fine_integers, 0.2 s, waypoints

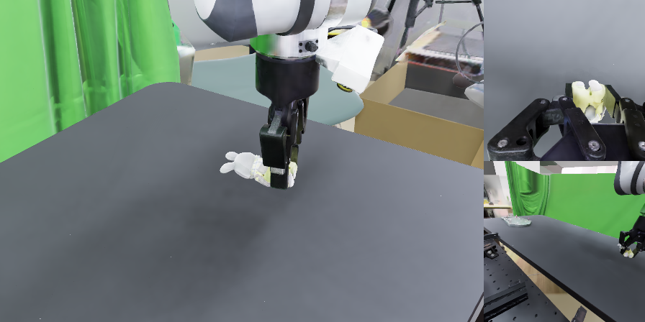R 503 -339 68, -1 0 -100, -35 94 1, 38. Camera 91 272 516, 53 -68 -51, -79 -62 0
50255,-33873,6761,5490,-30829,-75,3768

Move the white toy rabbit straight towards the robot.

50084,-34000,6799,5466,-30851,-84,1
